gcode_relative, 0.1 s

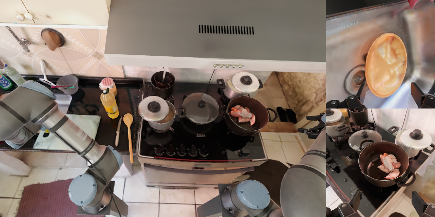R 281 -602 334, 50 50 -70, 70 -71 0, 88. L 478 940 -3, 26 58 -77, 25 73 64, 80. Camera -138 37 1062, 55 -1 -83, 2 -100 2

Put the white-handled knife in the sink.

T2 G91 G1 X0.0 Y0.0 Z0.0 A0.0 B0.0 C0.0 S79.3
